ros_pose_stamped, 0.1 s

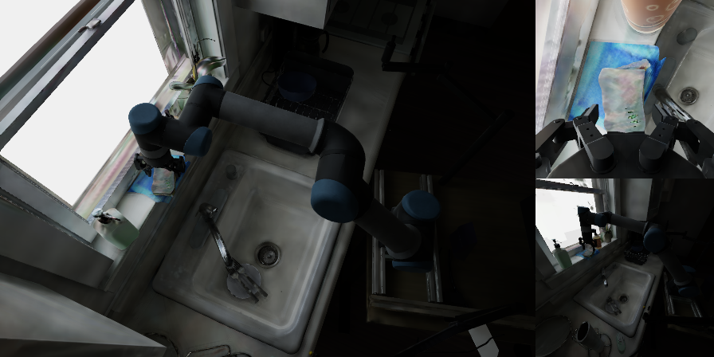R 823 -23 313, 13 1 -99, -99 -6 -13, 76. Camera 450 453 1249, 5 -45 -89, -100 -6 -2
pose: {position: {x: 0.8229, y: -0.0227, z: 0.3129}, orientation: {x: -0.725, y: 0.685, z: -0.044, w: 0.049}}
gripper: {position: 0.0758}

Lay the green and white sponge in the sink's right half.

pose: {position: {x: 0.8246, y: -0.0211, z: 0.2868}, orientation: {x: -0.727, y: 0.683, z: -0.045, w: 0.050}}
gripper: {position: 0.0757}
